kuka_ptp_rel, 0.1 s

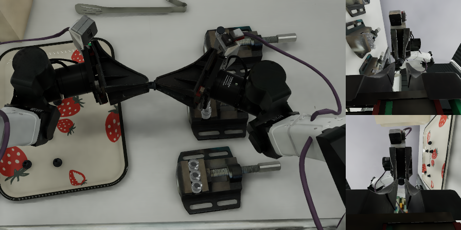R joints 26 107 41 64 -39 90, 332 10 172, 41 91 -2, -3 -1 -100, 16. L joints -15 106 42 63 60 -89, 330 49 174, 27 -96 -1, 2 -1 100, 23. Camera -5 5 857, 37 -2 -93, -1 -100 2

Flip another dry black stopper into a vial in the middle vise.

R: PTP_REL {A1 -0.15, A2 0.19, A3 -0.18, A4 0.33, A5 -0.12, A6 0.08}
R: GRIP(0.0)
L: GRIP(25.4)
